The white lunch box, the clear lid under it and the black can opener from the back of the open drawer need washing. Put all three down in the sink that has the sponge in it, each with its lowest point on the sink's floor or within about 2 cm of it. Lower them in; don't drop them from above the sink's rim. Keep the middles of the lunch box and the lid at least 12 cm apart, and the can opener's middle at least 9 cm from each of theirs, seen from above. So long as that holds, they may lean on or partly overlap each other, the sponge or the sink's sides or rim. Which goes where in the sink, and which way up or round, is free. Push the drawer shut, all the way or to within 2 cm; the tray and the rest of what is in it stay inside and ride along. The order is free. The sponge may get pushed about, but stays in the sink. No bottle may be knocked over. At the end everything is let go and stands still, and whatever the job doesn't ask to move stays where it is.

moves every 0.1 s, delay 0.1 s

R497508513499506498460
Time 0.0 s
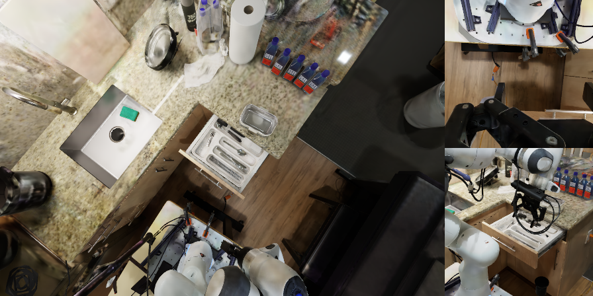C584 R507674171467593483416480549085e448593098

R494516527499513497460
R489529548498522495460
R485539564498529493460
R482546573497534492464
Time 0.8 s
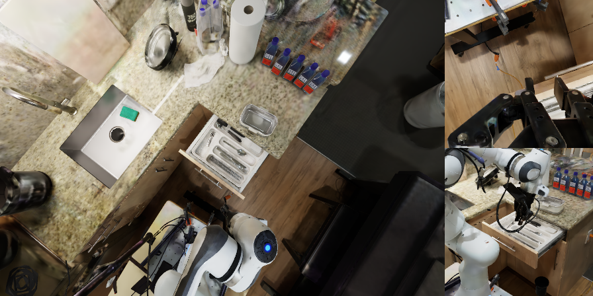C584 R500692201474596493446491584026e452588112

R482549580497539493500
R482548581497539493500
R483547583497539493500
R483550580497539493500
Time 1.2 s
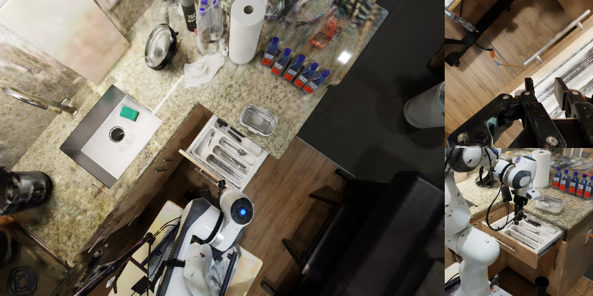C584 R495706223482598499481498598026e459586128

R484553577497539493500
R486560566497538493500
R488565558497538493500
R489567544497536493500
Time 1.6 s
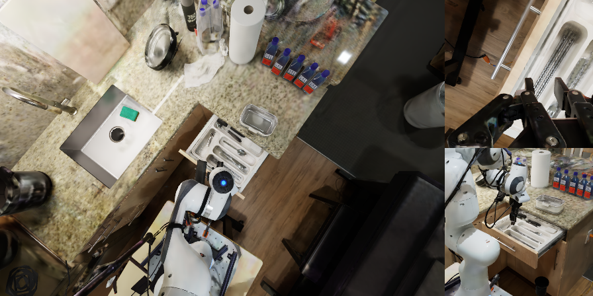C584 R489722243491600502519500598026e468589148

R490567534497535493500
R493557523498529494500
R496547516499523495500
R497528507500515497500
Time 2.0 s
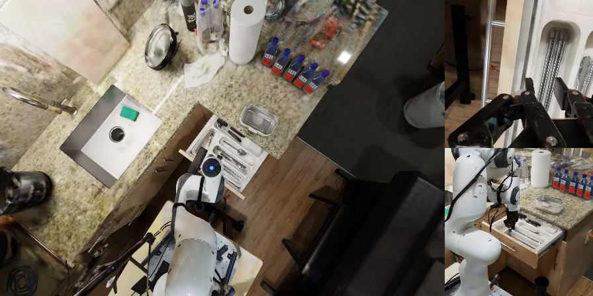C584 R485740250498600499549502587026e475595165

R495513499501509498500
R493502494501505498500
R492497489501502498500
R490496485502501498500
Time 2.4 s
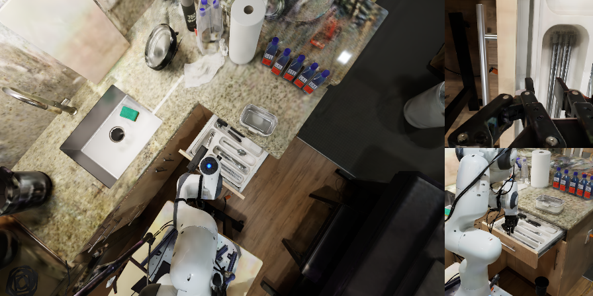C584 R483747250498600498557502582026e476598170

R489495481502501498500
R485493473502501498500
R478493463
R473494457
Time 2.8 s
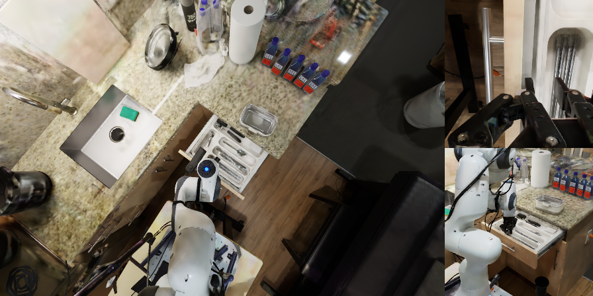C584 R481747249498600500557501582026e474598169

R471494454
R473494458
R477494463
R484494473
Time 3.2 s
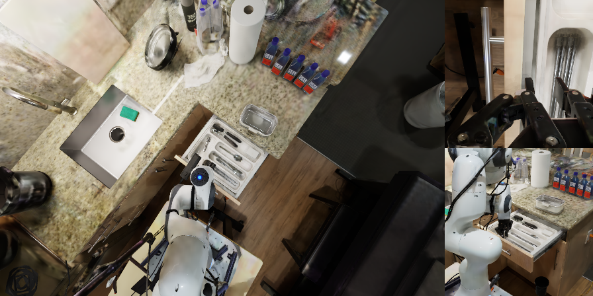C584 R475747240499600500556501583026e471595165

R490494481
R495494487
R497494490
R497494491
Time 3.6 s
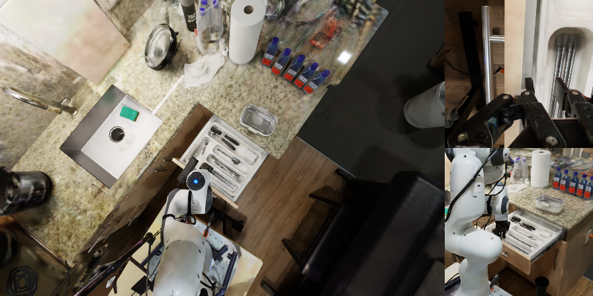C584 R473747237500600499556501583026e470594162

R497495491
R497496492
R496498494
R497499496
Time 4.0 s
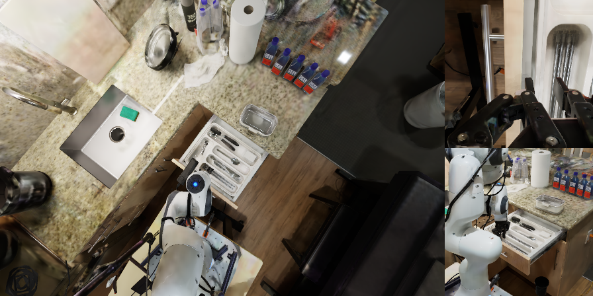C584 R473746235500600501557500582026e469593160

R497501498
R497502499
R497503499
R497503499
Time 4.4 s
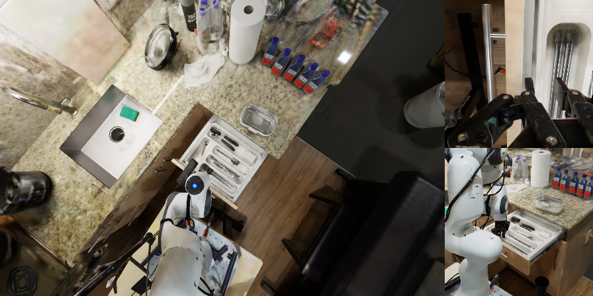C584 R473745235500600501557499582026e469592159

R497503499
R497503499
R497503499
R497503499
R497503499
R497503499
R504498513
R510492528
R521486552
R533482575501500499500
R544485593502501499500
R552491600503500498500
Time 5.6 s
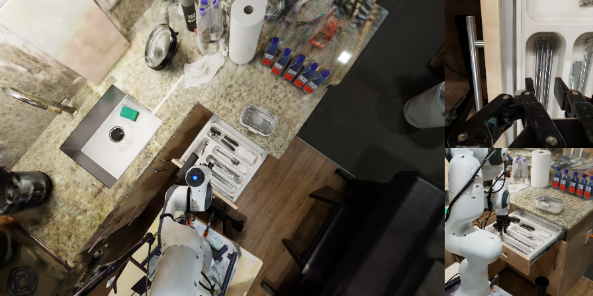C584 R475740245500600501559499581026e469593162

R557500602503499497500
R560506603503499496500
R556518591503498496500
R551528580502498495500
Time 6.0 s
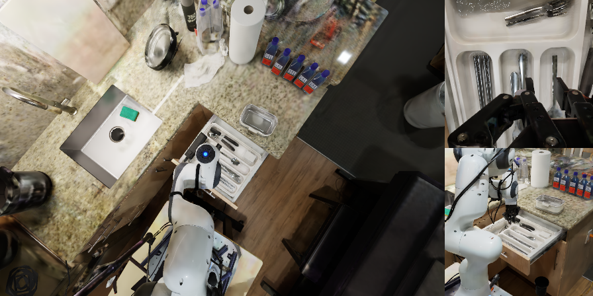C584 R485736270501600505561495579026e474600173

R542535558501497496500
R535538541500497496500
R529532528500497496500
R527525521500497496500
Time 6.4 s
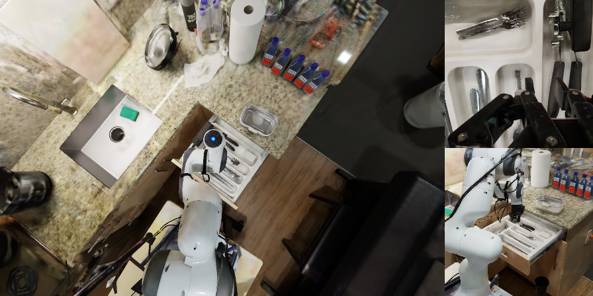C584 R491745283502600506561494579026e478610184

R526515518501497496500
R525508516502497496500
R525504514502498496500
R525502513502498496500
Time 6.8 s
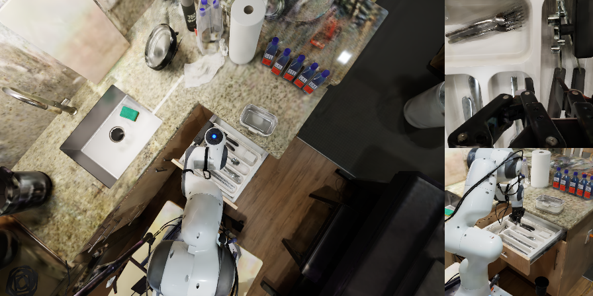C584 R491749285502600505561495579026e478614188

R525502513502498496500
R525502512502498496500
R521503511502498497500
R514504508501498498500
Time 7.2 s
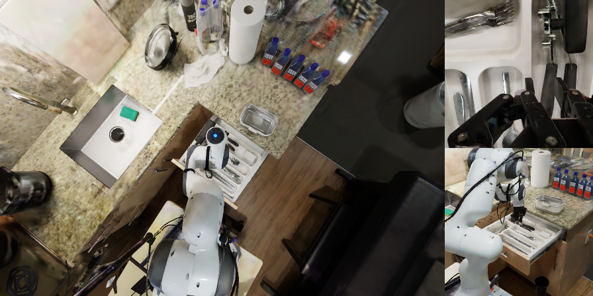C584 R495749286504600506560493580026e479614188

R506503505
R501502503
hold
hold
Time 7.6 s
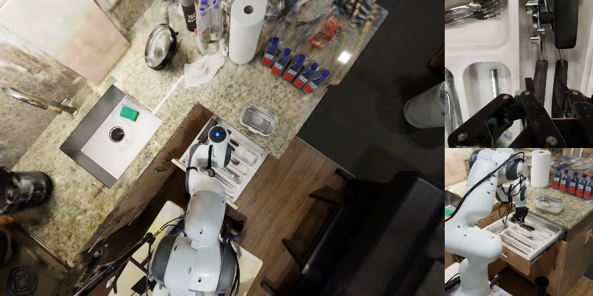C584 R498750288505600506559492580026e480616190

R499498499
R499498498
R499498498
R499498498
R499498498
R499498498
R499498498
R499506499
R500513501
R500514501
R500517501
R500519502
R501518502
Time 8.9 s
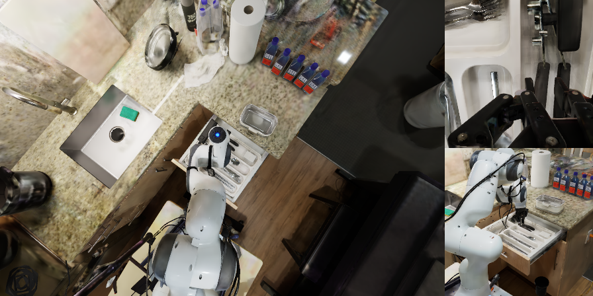C584 R497752288505600506559492581026e480617191

R501517502
R502516502
R502517501
R502518501
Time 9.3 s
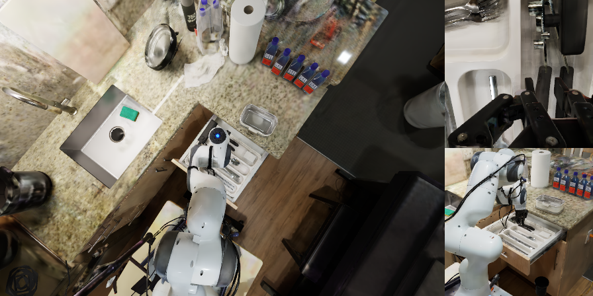C584 R497755288505600507559491581026e480619192

R502517501
R502514502
R502511502
R502509502
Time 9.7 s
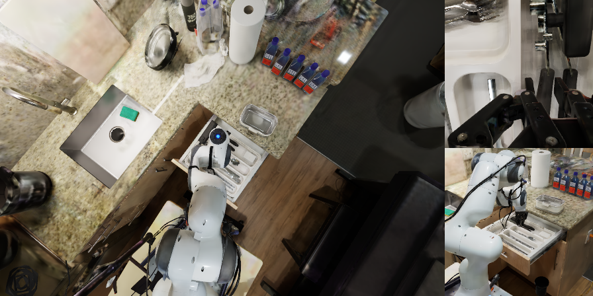C584 R497758288504600507559492581026e480620193

R502507502
R502507502
R502506502
R502505502
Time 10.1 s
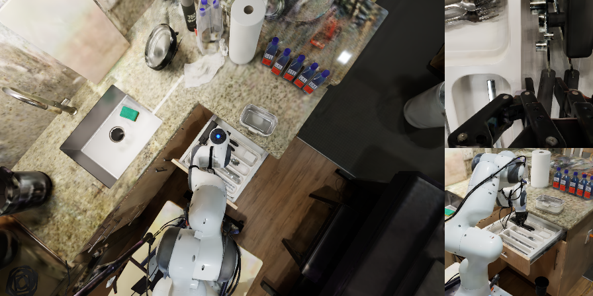C584 R497759288504600507559492581026e480621193

R501502502
R501500502
hold
hold
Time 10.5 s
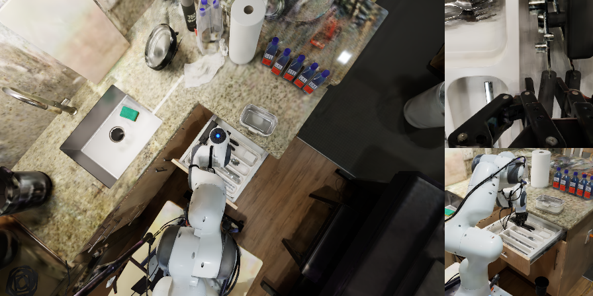C584 R498760289505600507558492581026e480622194

hold
hold
R500499499500502500474
R500499499500502500474
R500500499500501500476
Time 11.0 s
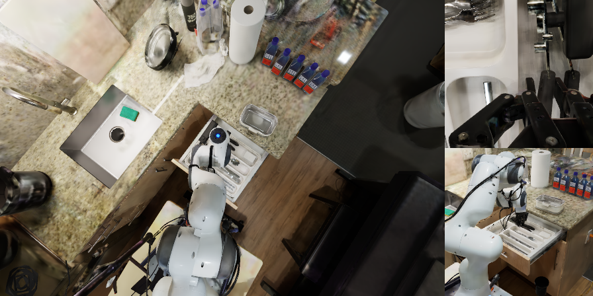C584 R498760289505600507559491580021e480622194

R499500498500501500482
R499500498500500500482
R499500498500500500482
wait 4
R498486498
R498472497
R494446496
R490422494
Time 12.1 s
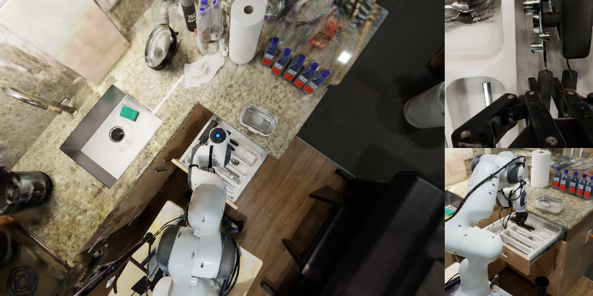C584 R498758290506600507559491580019e480621193

R478405495499497501490
R466398495499494501490
R446408501498486502490
R432423506498479502490
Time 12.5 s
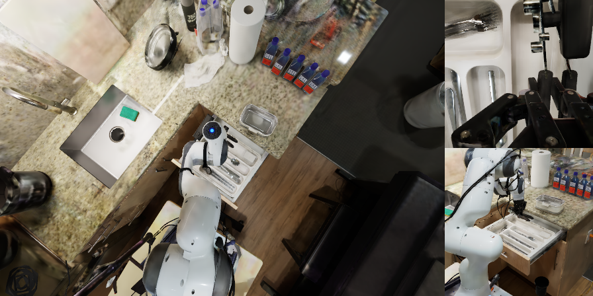C584 R493736292507599509556489582019e476611186

R419443506498473503490
R414457506498470503490
R411470499498470503490
R411477492497470502490
